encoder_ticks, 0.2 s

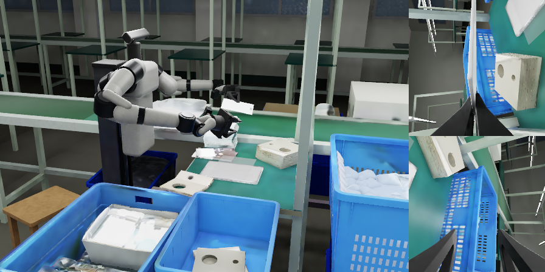R joints -31 72 -36 -117 -14 -26 -11, 489 -106 273, 51 80 -30, 35 12 93, 43. L joints 43 69 58 -108 -1 -66 -26, 360 345 240, 65 -72 -25, -22 14 -97, 1. Camera 934 -1643 812, -33 88 -34, 94 35 0
1690,2869,1637,715,1891,1755,1921,43,2543,2838,2713,818,2036,1300,1754,1

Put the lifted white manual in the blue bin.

1691,2848,1641,735,1908,1728,1909,44,2374,2919,2520,805,2030,1344,1778,0
